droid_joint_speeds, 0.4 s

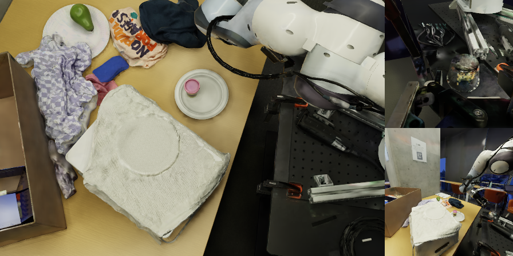R joints 5 63 -43 -90 17 75 -29, 317 -243 181, -85 32 -42, 36 93 -1, 85. Camera 513 372 1274, 6 -29 -96, -98 -19 0

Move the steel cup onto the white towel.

[0.07, -0.04, 0.02, -0.26, 0.02, 0.19, -0.01, 0.03]
